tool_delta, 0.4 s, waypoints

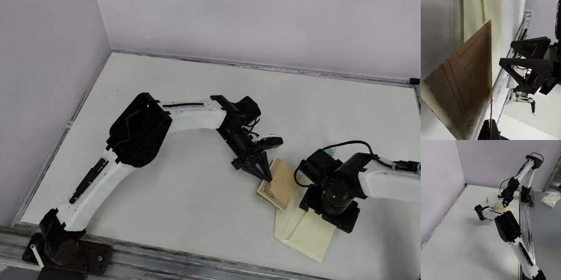R 282 819 365, 5 99 11, -85 -1 53, 79. L 146 792 462, 61 41 -67, 37 -90 -22, 1. Camera 863, 0 80 59, 100 0 0

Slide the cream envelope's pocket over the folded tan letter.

R492479504478500499425 L504485532500503498499
